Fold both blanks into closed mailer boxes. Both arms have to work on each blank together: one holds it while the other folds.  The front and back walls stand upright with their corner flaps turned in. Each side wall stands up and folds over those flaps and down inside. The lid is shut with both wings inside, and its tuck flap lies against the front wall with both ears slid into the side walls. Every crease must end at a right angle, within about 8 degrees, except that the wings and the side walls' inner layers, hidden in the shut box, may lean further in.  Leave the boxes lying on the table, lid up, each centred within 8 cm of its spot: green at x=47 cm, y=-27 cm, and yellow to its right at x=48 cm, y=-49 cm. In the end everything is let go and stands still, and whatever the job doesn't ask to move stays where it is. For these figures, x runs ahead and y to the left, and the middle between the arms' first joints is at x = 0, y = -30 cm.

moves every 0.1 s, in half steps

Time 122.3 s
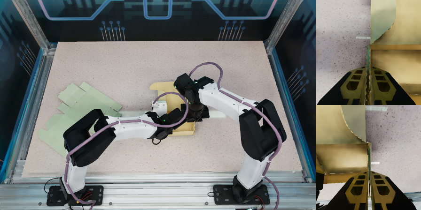C560 R538724361508599506600492502001 L500733366496582558600502504007

R518496504504502490500 L503500494
R511496506504502493500 L501500496
R506498506 L501500496
R503498506 L501500496
R499498507 L501500496
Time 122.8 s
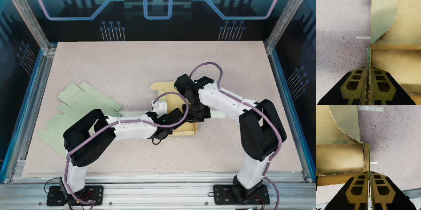C560 R540723361512599507599488502001 L500733366496582558600502503007

R497498506
R497498506
R497498506
R497498506
R497498506
R499498504
R499498504
R497498503
R494498503
R492498503
R493498504501500501514
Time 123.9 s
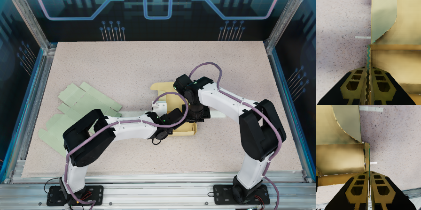C560 R540723361513599507599487502001 L501733366497582557600501503007

R496500504501500501509
hold
R500508489493496501500 L494500506
R500508483492494500500 L493500507
R500508483490494502500 L494500506
R500508483492494500500 L494500506
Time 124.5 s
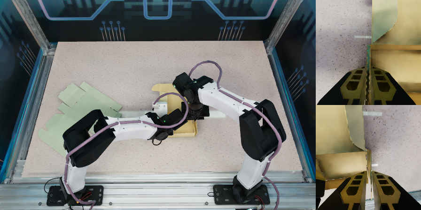C560 R539722364512599512599488499009 L502733365498582557600500503007

R493494485490494516515 L494500506
R483478483490494533515 L494500506
R476476485496494538515 L494500506
R476472488503496540507 L494500506
R469476489509496537509 L494500506
